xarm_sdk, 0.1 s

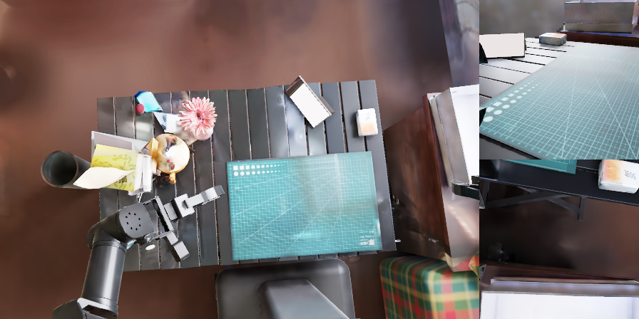R 304 -441 205, 24 11 -96, 11 -99 -8, 48. L 344 191 93, 31 -85 -43, -15 40 -90, 39. Camera 274 139 1257, 13 -2 -99, -9 -100 0
right.set_servo_cartesian([303.9, -440.9, 204.5, -175.1, -14.7, 5.3])
right.set_gripper_position(435)
left.set_servo_cartesian([344.4, 191.5, 93.3, -115.4, 0.1, -159.7])
left.set_gripper_position(352)

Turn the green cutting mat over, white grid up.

finish()
